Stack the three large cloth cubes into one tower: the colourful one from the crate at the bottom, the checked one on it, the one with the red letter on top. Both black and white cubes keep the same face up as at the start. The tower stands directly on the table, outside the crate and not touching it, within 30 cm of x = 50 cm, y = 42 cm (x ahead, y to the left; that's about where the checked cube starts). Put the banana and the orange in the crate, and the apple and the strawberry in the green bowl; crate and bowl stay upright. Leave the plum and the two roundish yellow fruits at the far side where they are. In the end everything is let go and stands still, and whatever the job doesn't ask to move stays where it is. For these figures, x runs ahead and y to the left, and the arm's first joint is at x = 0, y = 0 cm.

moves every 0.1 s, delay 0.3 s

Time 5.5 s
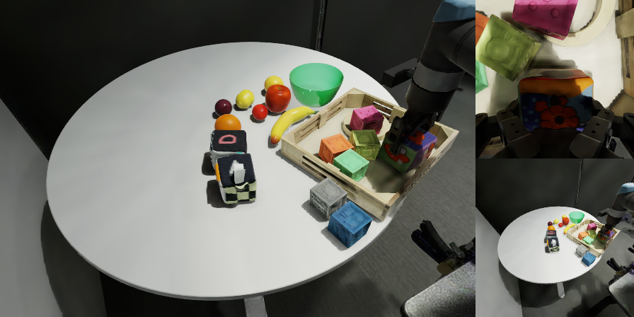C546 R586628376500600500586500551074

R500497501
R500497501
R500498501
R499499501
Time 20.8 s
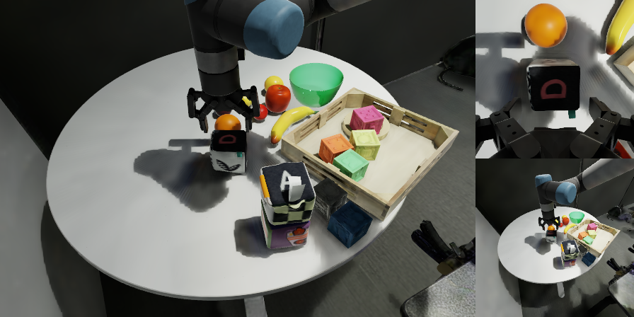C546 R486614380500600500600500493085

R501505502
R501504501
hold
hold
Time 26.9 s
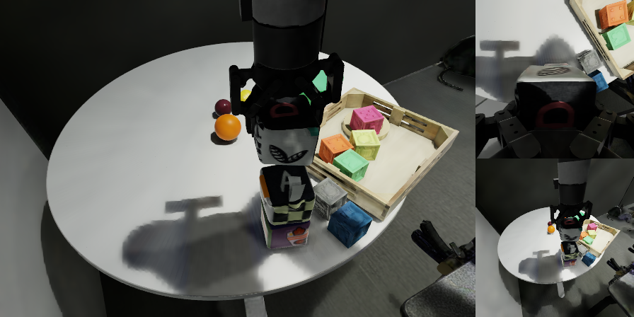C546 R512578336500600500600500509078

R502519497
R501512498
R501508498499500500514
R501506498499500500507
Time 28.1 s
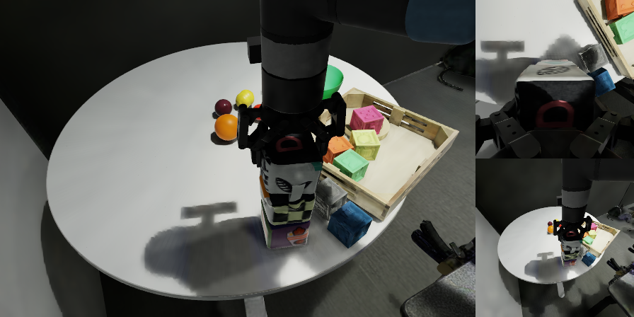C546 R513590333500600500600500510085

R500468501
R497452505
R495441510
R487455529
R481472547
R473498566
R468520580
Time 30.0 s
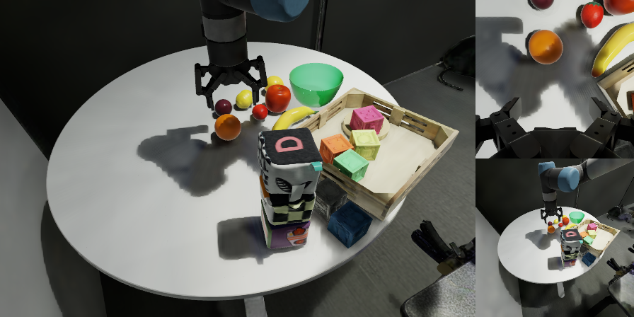C546 R489606392500600500600500510085

R493519517
R496509509
R497504504
R498501502
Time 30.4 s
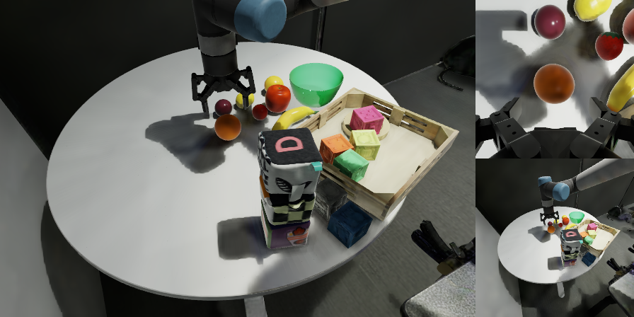C546 R484618405500600500600500510085

hold
hold
hold
hold
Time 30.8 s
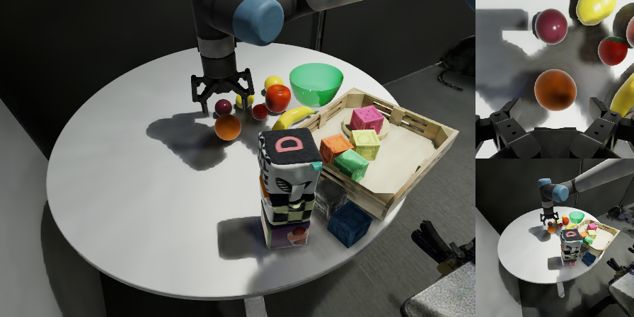C546 R484620406500600500600500510085

hold
R500511499
R501523499
R501539499
R501552499
R501545498
R501533498
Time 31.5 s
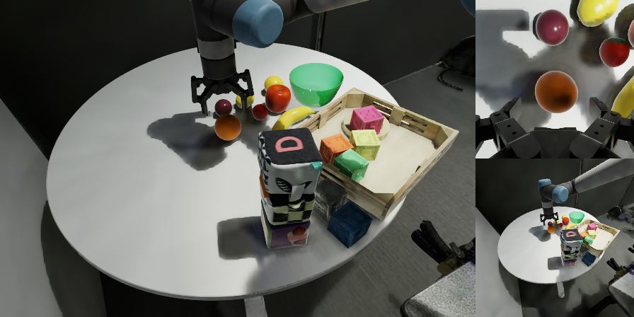C546 R483621407499600500600501510085

R501521498
R501512498
R501507498
R502505498
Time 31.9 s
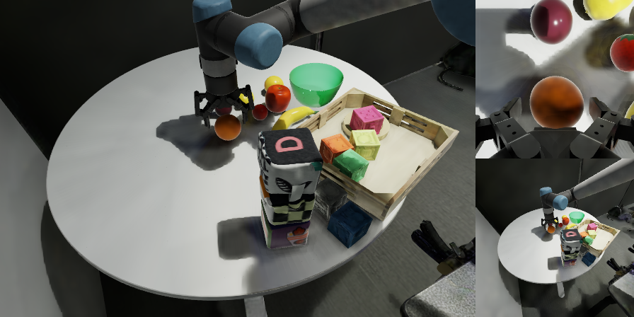C546 R483631407499600501600501510085

R501502498499500499460
R501500499499500499460
R501499499500500499460
R500498500
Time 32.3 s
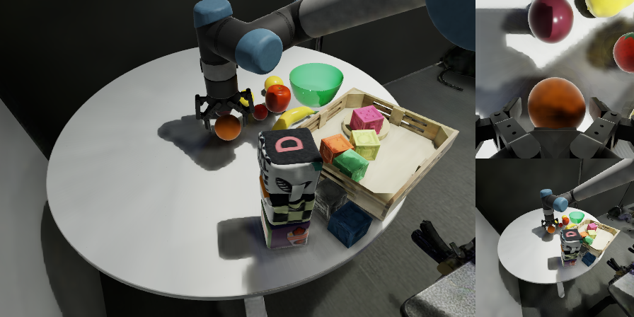C546 R483633407499600500600501510085

R500497500500500500460
R500496500500500500460
R500496500500500500460
R500496500500500500460
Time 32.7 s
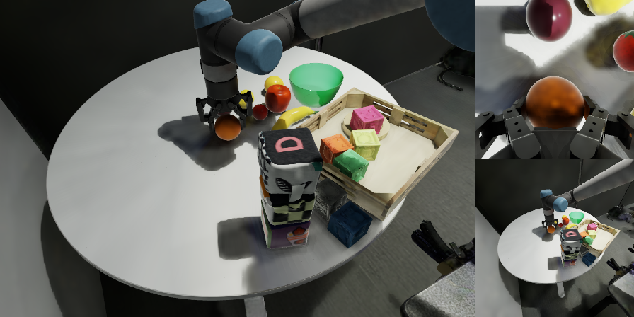C546 R484634406500600500600500510065

R500496500500500500460
R500496500
R500496500
R500496500
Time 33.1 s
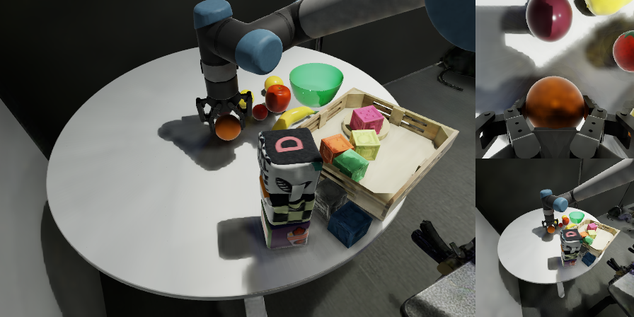C546 R484634406500600500600500510064

R500483500
R500470500
R512449498500496500490
R524430498500492500490
R548426496501484501490
R570429494501478501490
R589441491501471501490
R601452490501466501490
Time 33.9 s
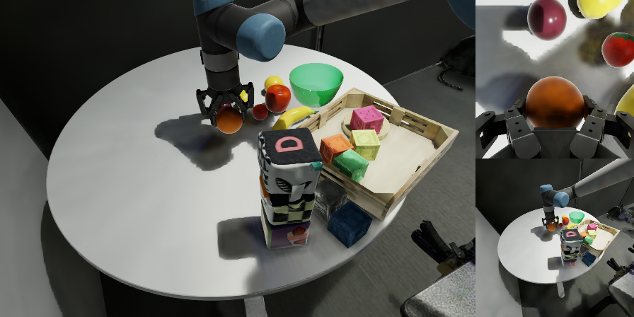C546 R486625406501600499599499513064

R609464489500463501490
R613473488500462500490
R614487487500462500490
R613498487501462500490
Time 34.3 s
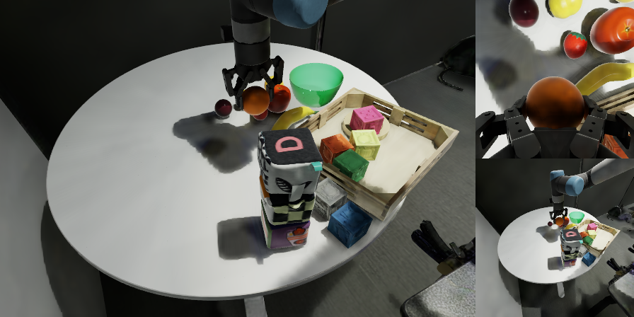C546 R506611404500600499594500534064

R597516489501468501490
R581531491501474501490
R556538494501482501490
R536540496501489501490
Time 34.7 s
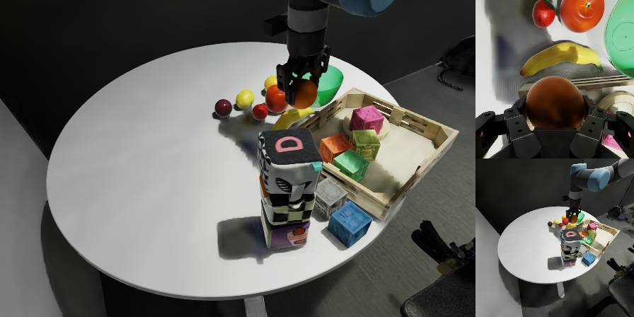C546 R533609401501600499578500562064

R520539498501494500490
R511539499501497500490
R505539500
R503539501
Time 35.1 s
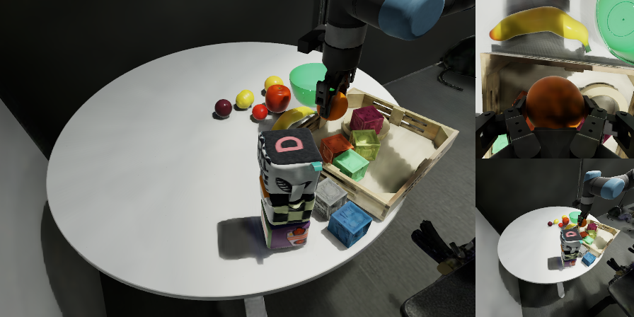C546 R548618399500600499566500575064

R502529501
R501520501
R501511501
R501505501
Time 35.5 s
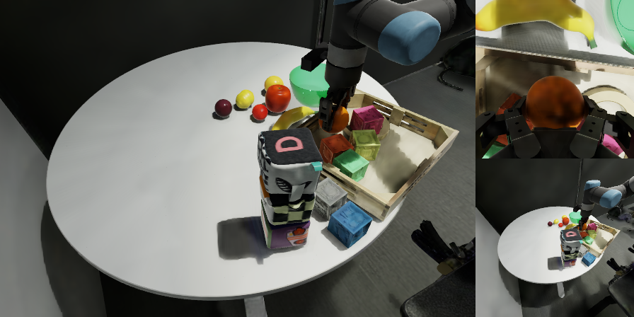C546 R550626398500600500565500576064

R501501501500500500514
R501500501500500500512
R501499501500500500512
R501499501500500500512
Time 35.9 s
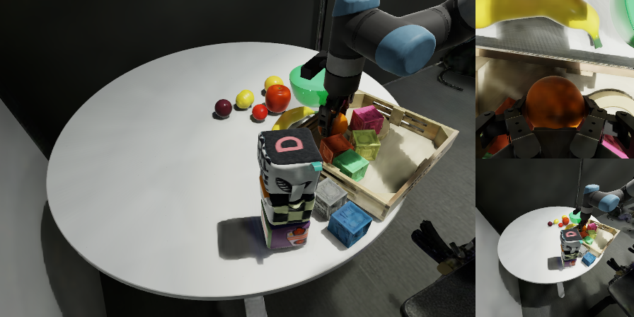C546 R550631398500600500565500576064

R500499501500500500512
hold
hold
hold
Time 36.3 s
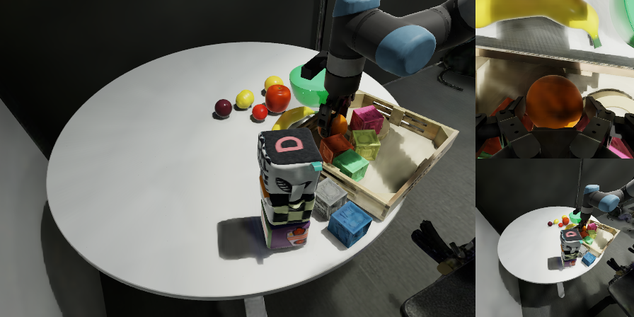C546 R550631399500600500565500576076

R496484502500503500500
R492470505500506500500
R475457514500520500500
R459449523500534500500
R444455531501547500492
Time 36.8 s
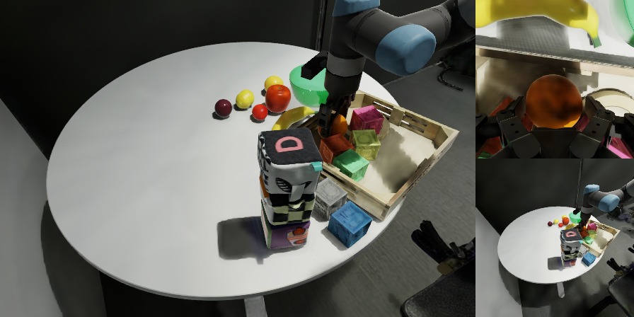C546 R550631399500600500565500576076

R434463536501556500492
R428476538501561500488
R425486539500564500488
R422495541500565500493
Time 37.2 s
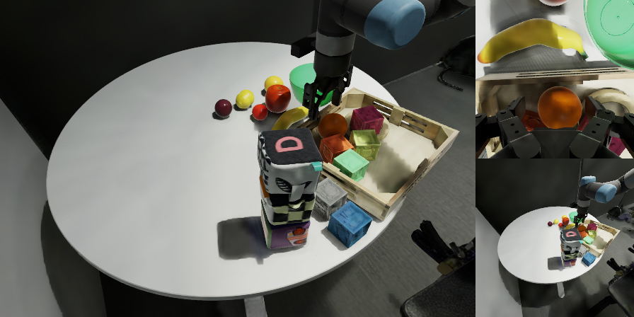C546 R543620404500600499582500558076

R420501542500566500495
R425511539500559500500
R430519535500553500500
R449518524500537500500
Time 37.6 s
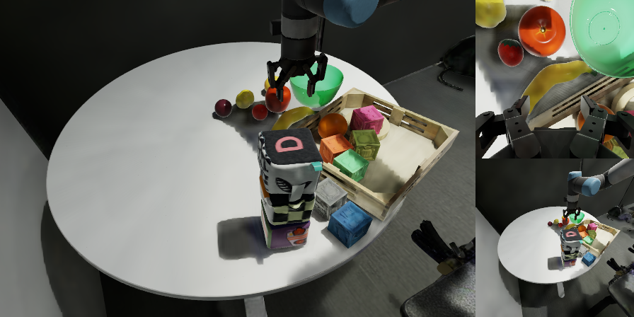C546 R525616414500600500600500509064

R466514515500524500500
R480509507500513500500
R489505503500506500500
R494503500
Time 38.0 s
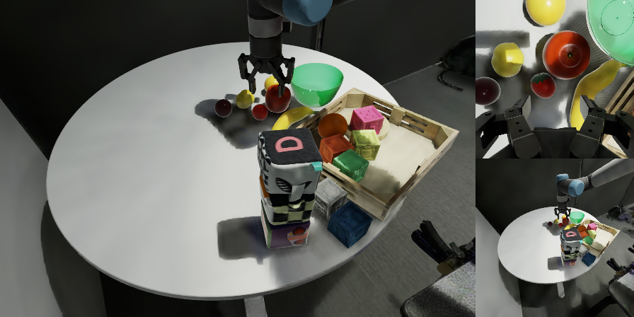C546 R509619423500600500594499465063

R496502499
R498501499
hold
hold
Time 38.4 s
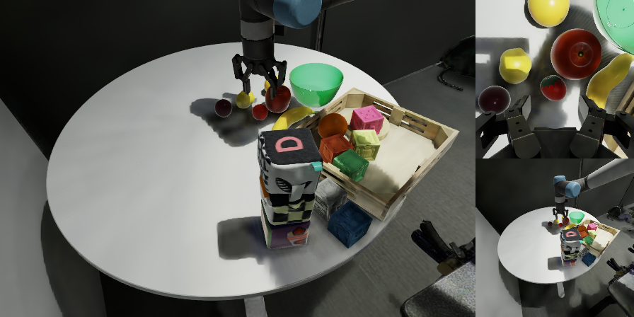C546 R506620424500600500590499457063

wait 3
R500511500500495500500
R500523499500490501500
R500533499500490500500
R500539499500492500500
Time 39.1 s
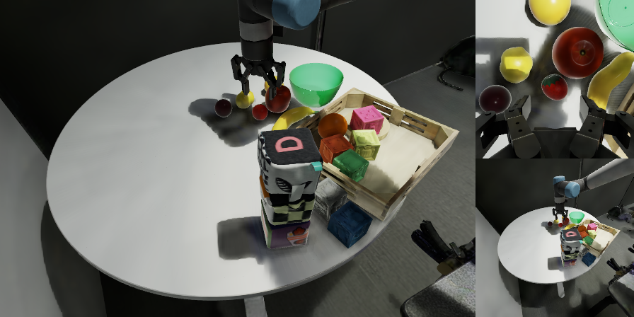C546 R506621424500600500590499457063

R500542499500495500500
R500543499
R500533499
R501523499
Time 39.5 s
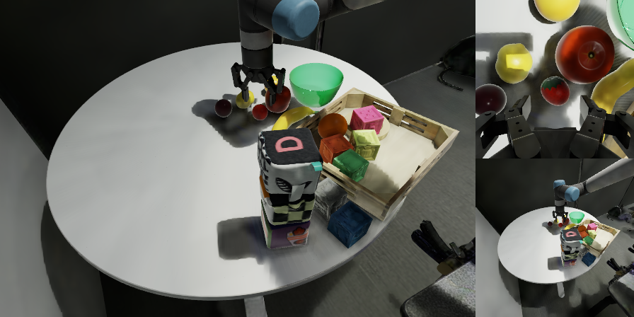C546 R505627424500600500593500464063

R501514499
R501509499
R501505499500500500460
R501502499500501500460
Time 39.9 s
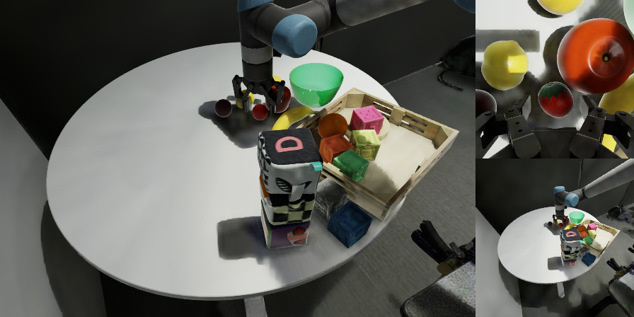C546 R505635424500600500594500466063

R501501499500501500460
R500500500
R500500500500500500460
R500499500500500500460
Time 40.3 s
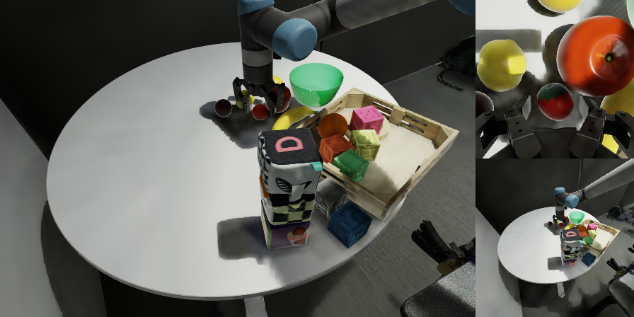C546 R505636424500600500594500466058

R500499500500500500460
R500499500500500500460
R500488500500500500460
R500477500
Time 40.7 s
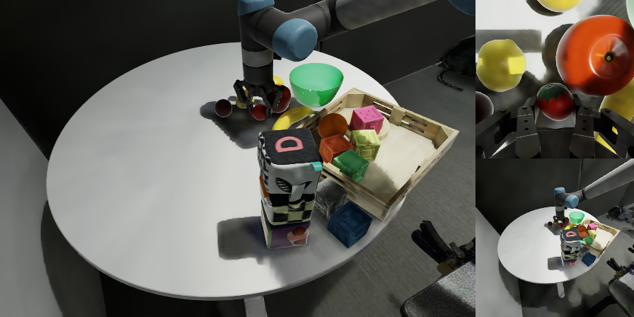C546 R505636424500600500594500465040

R500454500
R500432501
R508421506500503500490
R517417510500506500490
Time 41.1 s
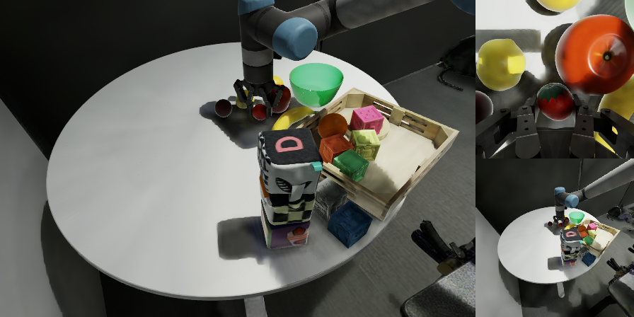C546 R506635424500600500594500465040

R539427520501514501490
R558439529501522501490
R574457536501529501490
R586472540501533500490
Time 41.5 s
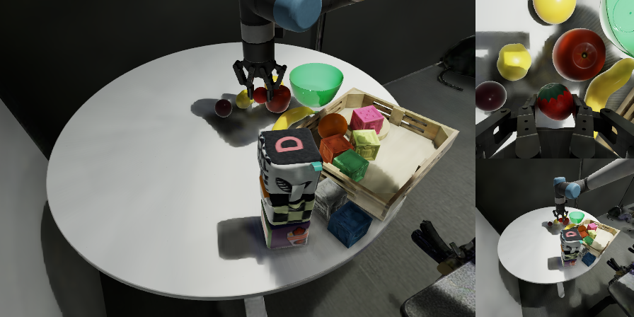C546 R507620424501600499593499464040

R588492541501535500490
R588507541501535500490
R577527536501531500490
R567542531501527500490
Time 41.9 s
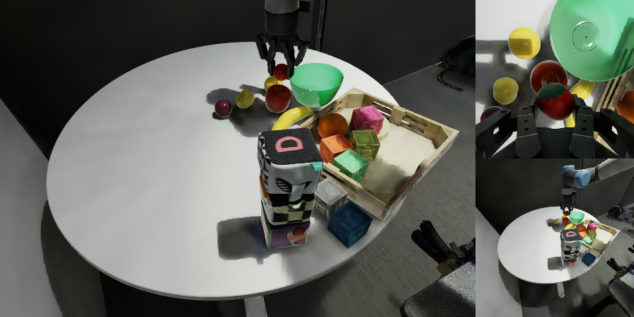C546 R523610432500600499583499445040

R550552523501521500490
R537558517500516500490
R524558511500511500490
R516555507500507500490
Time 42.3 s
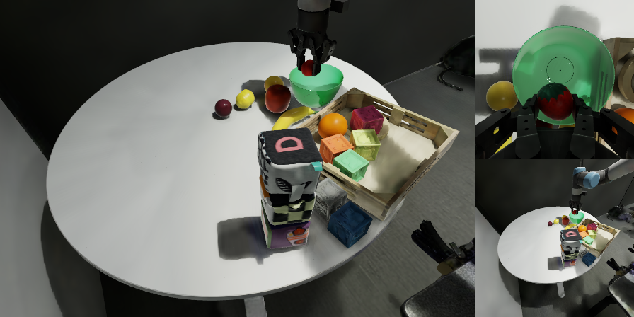C546 R542615440500600500566500425040

R510541504500504500490
R506527502
R504515501
R503507501
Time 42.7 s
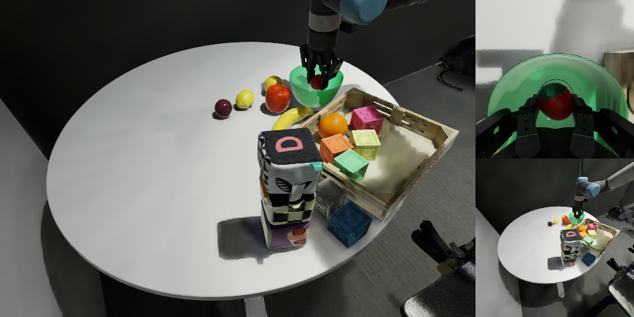C546 R548629444500600500558500419040

R502503501500501500514
R502501501500501500512
R501500501500501500512
R501499500500500500512
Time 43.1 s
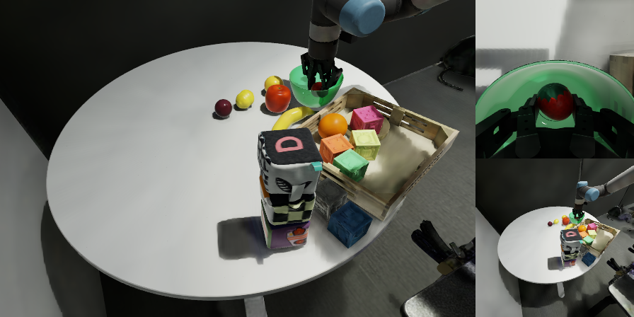C546 R549634444500600500557500418039

R500499500500500500512
hold
hold
hold
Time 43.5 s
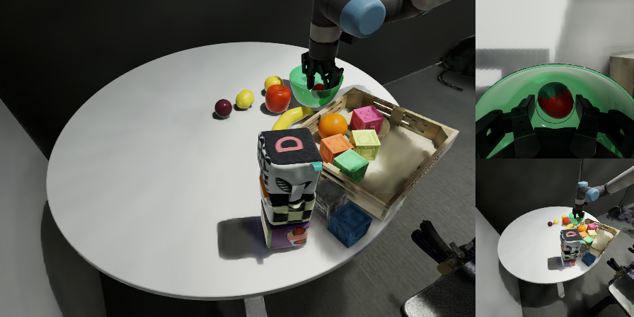C546 R550634444500600500557500418052

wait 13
R499484500
R498470500
R490447497500500500509
R481428494500500500509
R461427488500500500526
